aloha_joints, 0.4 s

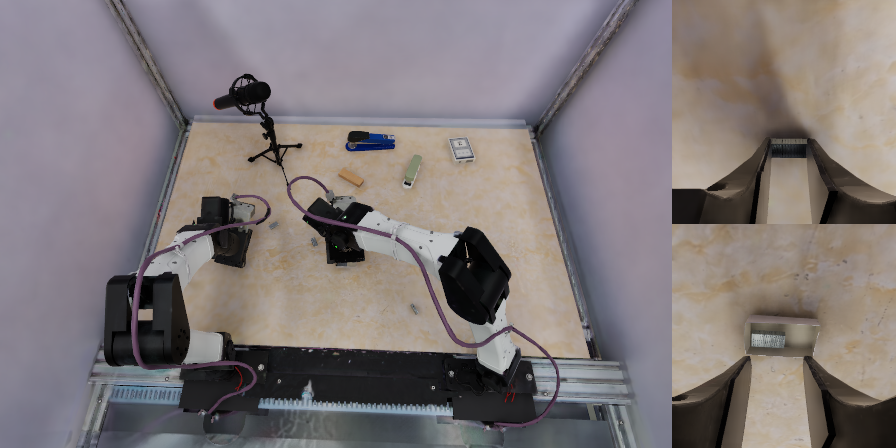R joints 55 120 93 -51 17 47, 266 33 46, 33 2 -94, 9 -100 2, 37. L joints 3 83 41 -28 5 14, 263 315 17, 33 -6 -94, -21 -98 -1, 24. Camera -88 31 913, 46 3 -89, 4 -100 -1
[0.054, 1.446, 0.715, -0.486, 0.085, 0.252, 0.27, 0.960, 2.090, 1.632, -0.897, 0.297, 0.820, 0.42]

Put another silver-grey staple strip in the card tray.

[0.054, 1.446, 0.715, -0.488, 0.085, 0.252, 0.22, 0.938, 1.876, 1.391, -0.778, 0.183, 0.407, 0.43]
